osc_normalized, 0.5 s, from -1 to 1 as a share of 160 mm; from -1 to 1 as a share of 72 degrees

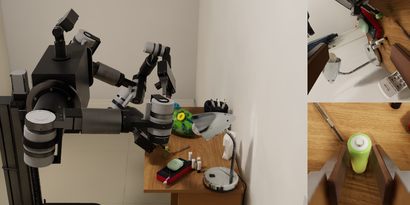R 422 -62 28, 75 7 -66, 9 -100 0, 22. L 427 127 193, -1 -92 -39, 31 37 -87, 58. Camera 376 -1780 1083, 0 90 -43, 100 0 0

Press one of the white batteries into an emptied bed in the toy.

[-0.063, -0.068, 0.320, -0.002, 0.016, 0.053, 0.47, 0.000, 0.000, 0.000, 0.000, 0.000, 0.000, -0.57]
